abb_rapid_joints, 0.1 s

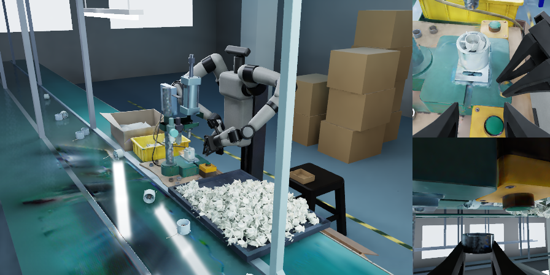R joints -57 17 -115 -117 -113 24 -81, 288 116 102, 80 27 -54, -31 95 1, 20. L joints -45 89 -70 -108 44 -29 -57, 325 188 180, 1 -88 -47, -100 -1 0, 35. Camera 1281 1545 823, -54 -77 -34, -82 57 0
T_ROB_R: MoveAbsJ [-57.0,17.1,-114.7,-117.1,-113.0,24.0,-81.0], vmax, fine, tool0;
T_ROB_R: g_MoveTo 19.7;
T_ROB_L: MoveAbsJ [-45.2,88.6,-70.5,-108.1,44.1,-29.4,-57.1], vmax, fine, tool0;
T_ROB_L: g_MoveTo 34.8;

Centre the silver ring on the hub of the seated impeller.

T_ROB_R: MoveAbsJ [-63.1,21.1,-113.2,-124.9,-110.7,22.4,-82.1], vmax, fine, tool0;
T_ROB_R: g_MoveTo 14.8;
T_ROB_L: g_MoveTo 36.4;
